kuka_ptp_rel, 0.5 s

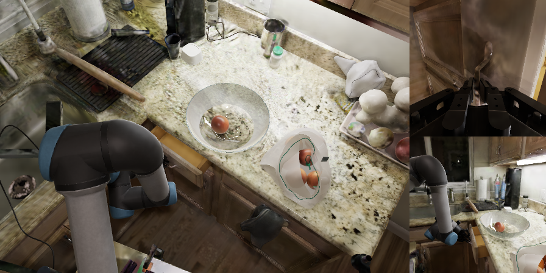R joints -151 -38 124 -203 -126 -50, 476 253 -122, 60 -33 -72, 70 -21 68, 9. Camera 20 -93 1010, 48 18 -86, 36 -93 0

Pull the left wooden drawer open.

PTP_REL {A1 2.95, A2 -0.62, A3 2.32, A4 0.35, A5 -1.22, A6 3.37}
GRIP(0.0)
